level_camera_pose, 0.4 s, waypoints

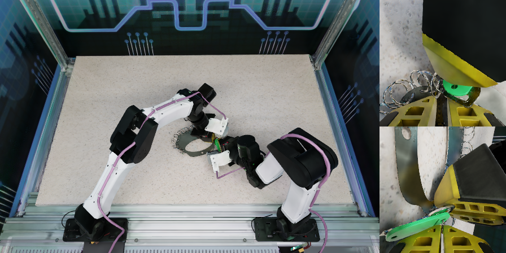R 111 923 476, -48 48 74, -24 -88 41, 3. L 80 936 497, 46 87 -17, -40 3 -92, 12. Camera 953, -1 86 50, 100 1 0
R528731369452548574476412541003 L520734374546587483460503408012

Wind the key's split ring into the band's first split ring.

R527732367452550572475413544000 L519735373544588481461500408012
